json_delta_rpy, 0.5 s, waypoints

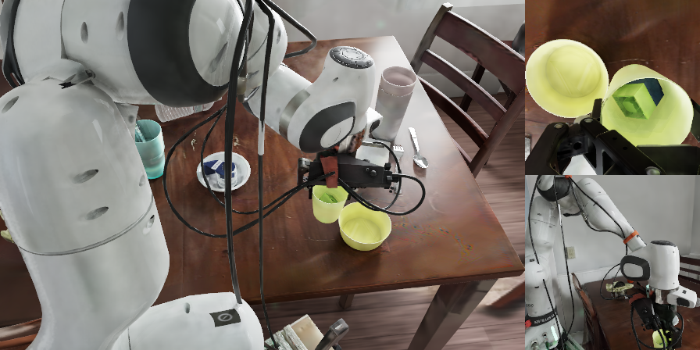R 233 -464 147, 1 -3 -100, 57 82 -2, 76. Camera -212 -9 876, 57 -37 -73, -54 -84 1

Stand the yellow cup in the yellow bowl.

{"arm": {"position": {"x": -34.1, "y": -64.2, "z": -8.8}, "rotation": {"roll": 1.6, "pitch": 0.5, "yaw": 1.0}, "grip": 0.41}}
